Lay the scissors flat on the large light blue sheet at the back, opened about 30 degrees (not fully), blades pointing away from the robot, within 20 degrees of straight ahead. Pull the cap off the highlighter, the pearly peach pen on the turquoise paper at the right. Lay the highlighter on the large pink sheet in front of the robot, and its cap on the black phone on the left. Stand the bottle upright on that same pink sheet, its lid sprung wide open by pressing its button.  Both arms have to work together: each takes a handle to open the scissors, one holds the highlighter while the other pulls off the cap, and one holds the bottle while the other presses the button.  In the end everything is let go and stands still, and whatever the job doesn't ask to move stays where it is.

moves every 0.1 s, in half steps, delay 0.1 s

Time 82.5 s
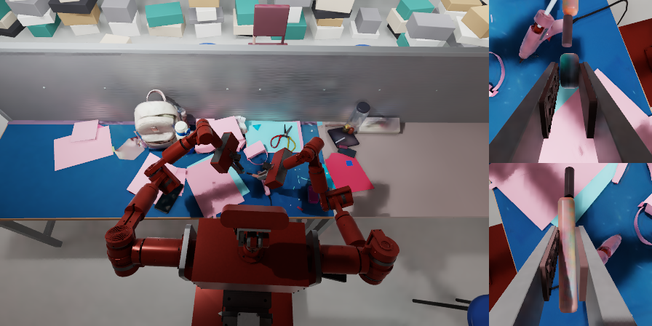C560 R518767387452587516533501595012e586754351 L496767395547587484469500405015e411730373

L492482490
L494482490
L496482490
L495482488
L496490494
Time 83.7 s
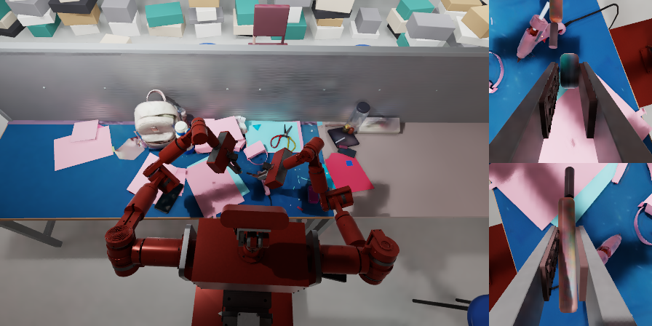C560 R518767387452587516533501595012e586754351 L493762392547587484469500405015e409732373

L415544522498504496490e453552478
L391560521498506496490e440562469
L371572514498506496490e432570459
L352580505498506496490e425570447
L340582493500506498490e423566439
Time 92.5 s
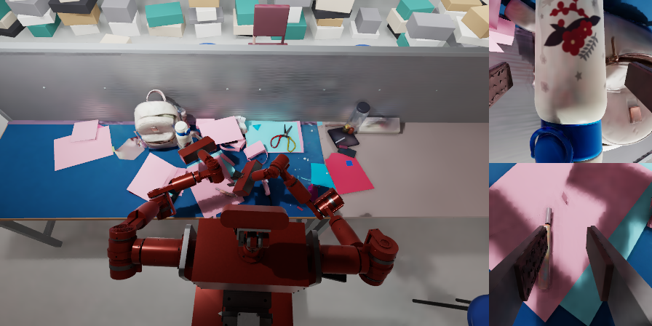C560 R484789392443579525540500591031e580761345 L428778445450546573417499444093e409758359

R506482510502500508500 L489510517525500517500
R506482510502500508500 L489508517523500515500e507528474
R504480508502500508500 L489508517519500513500e511530469
R504480510504500506500 L489510517508500508500
R504480510504500508500 L487508517
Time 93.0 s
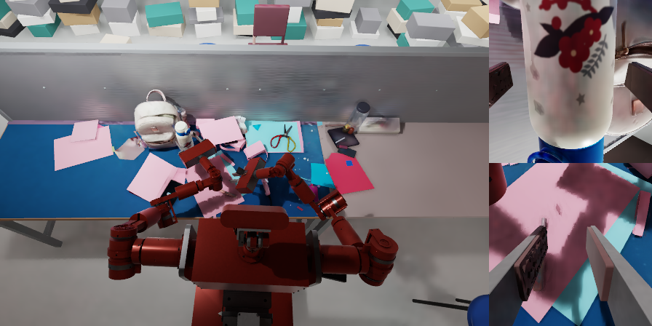C560 R486784395439574527541500591031e583762344 L425781450445525580418499443093e410764353

R502480510502500508500 L487504519e505512486
R502480510502500508500 L487502519e509516484
R502480510504500508500 L494504508500500500460
R502480510504500508500 L498502502500500500460
R500480508502500508500 L500500500500500500460
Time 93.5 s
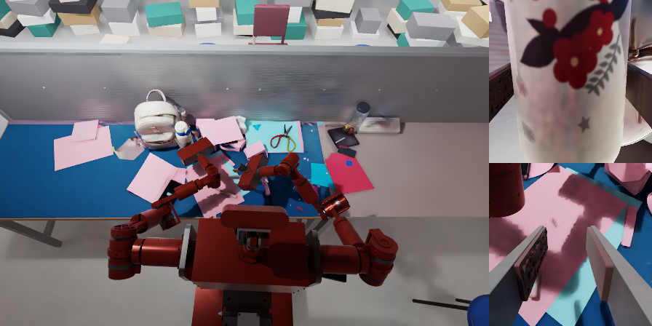C560 R486779398433568530541500591031e585763344 L422781453445524580417499444077e412766351

R500480510502500508500 L500500500500500500460e509512486
R498480510502500508500 L500500500500500500460e511514483
R498478510504500508500e496506492 L502502500500500500460
R498478508504500508500e496506492 L500494494
R498480508502500508500 L497484486
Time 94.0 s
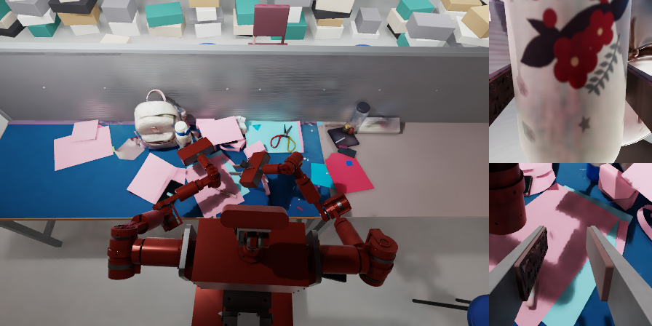C560 R486773400429562532541500591031e586764343 L422781453445524580418499443075e413768349

R498480510502500508500 L497486480
R496480510502502508500 L497490476
R496480510504500508500 L497494476e501522472
R496482508504500506500 L495494476e505522472
R498488506 L497496484
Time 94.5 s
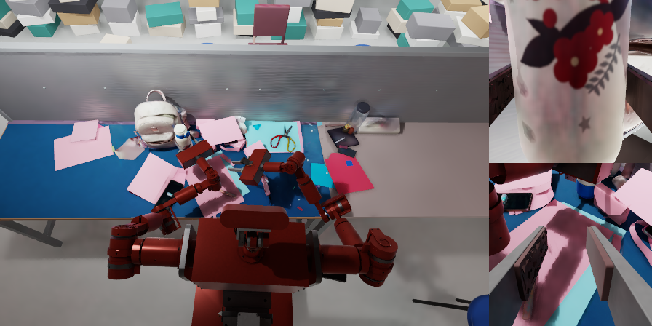C560 R485768402425556534541500591031e587764343 L422779448445524580417499444075e411770346

R498490506500500504500 L495496486
R496486506502500506500 L495496484
R496486506502500506500 L495496484
R498488506 L495494486
R498490506502500504500 L495492486
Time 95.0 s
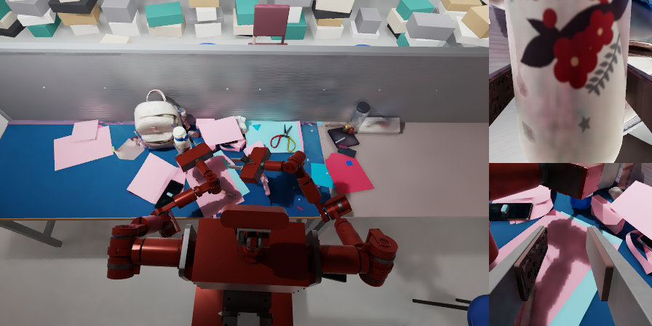C560 R484765404422553535541500591031e587764343 L421779444445525580417499444075e411772343

R496490504502500506500 L495492488e507514478
R496492502 L496494490e509514478
R496488506502500504500 L495488486
R494482508502500508500 L493482482
R494480510502500508500 L493480480
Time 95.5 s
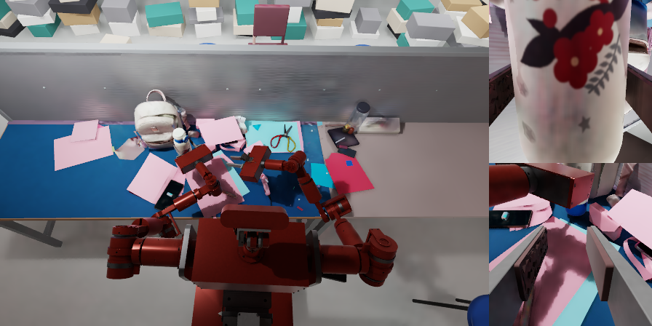C560 R483761405420548536541500591031e587764343 L422777440446525580417499444075e411774341

R494480510504500508500 L493480480
R496488506 L494488490
L494494498
L494496500
L496496500
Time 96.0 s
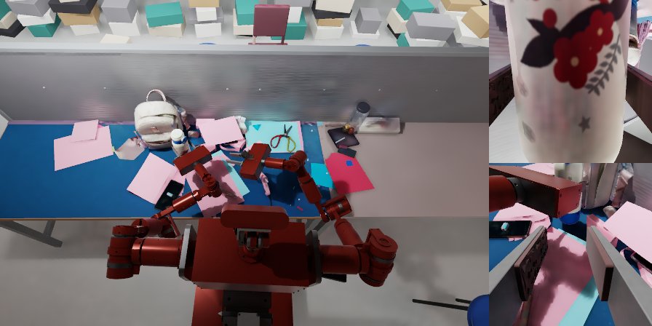C560 R483758407418544537541499591031e587764342 L421775437445525580418499443075e411775340

L494496500
L494496500
hold
hold
hold
hold
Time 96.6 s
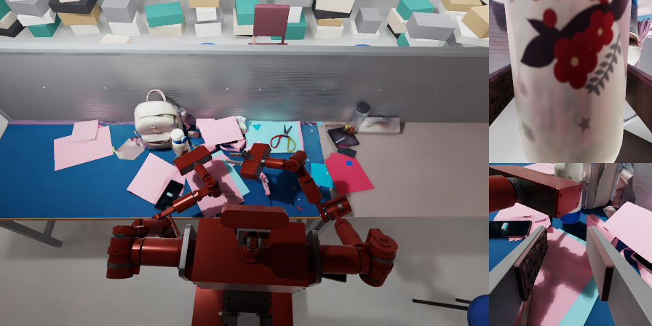C560 R483758407418544537541499591031e587764342 L421774437445524580417499444075e411776337

L547510488500518500490e499516476
L652524447498556502490e502542424
L722524400498582500490e507558382
L678508400500566496490e505542398
L574502449500526498490e504518452
L512500489
